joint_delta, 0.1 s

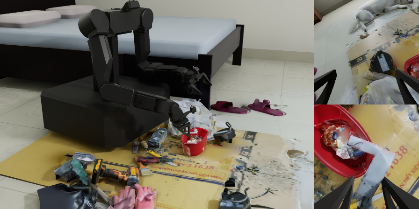R joints -28 11 29 -60 -12 35 49, 492 -87 142, 31 35 -89, 82 -57 6, 46. L joints -5 -12 -6 105 -7 -3 -33, 435 228 285, 92 0 -40, -14 -94 -32, 99. Camera 1288 -1537 898, -52 78 -34, 83 56 0

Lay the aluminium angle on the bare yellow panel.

R531518468478491455510494
